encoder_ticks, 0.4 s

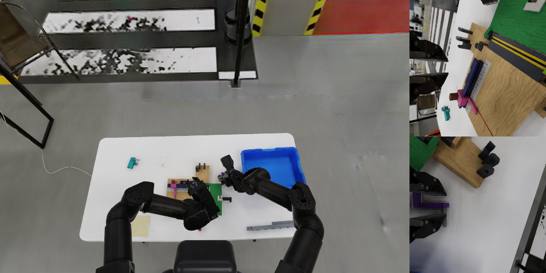R joints -75 -35 104 -79 -97 25 -21, 549 -101 22, 46 25 -86, 47 -88 0, 35. L joints -78 16 -118 -100 -71 45 -97, 476 69 130, 65 36 -67, -51 86 -3, 21. Camera 55 -30 1339, 49 2 -87, 1 -100 -2
1189,1653,3229,1146,941,2334,1804,35,1162,2233,703,906,1242,2560,939,21

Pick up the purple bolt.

1190,1654,3229,1148,941,2333,1805,0,1161,2233,703,906,1242,2560,939,22
